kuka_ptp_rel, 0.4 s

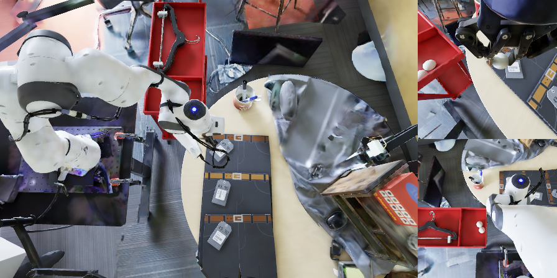R joints 35 25 -25 -131 19 158 -49, 549 68 85, 10 -3 -99, 66 -74 9, 43. Camera 559 -212 1197, 0 24 -97, 100 0 0

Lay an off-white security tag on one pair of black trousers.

PTP_REL {A1 -8.90, A2 6.28, A3 -1.22, A4 10.81, A5 3.39, A6 -4.10, A7 5.75}
GRIP(19.7)
